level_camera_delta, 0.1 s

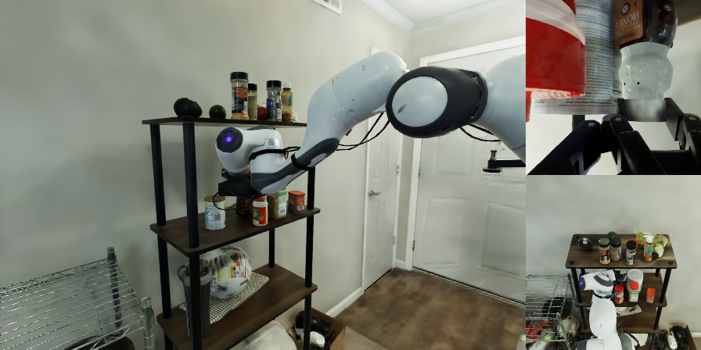R -71 170 943, 3 45 89, -100 0 4, 39. Camera 308, 0 16 99, 100 0 0

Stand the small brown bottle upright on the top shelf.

R496500503501500500462
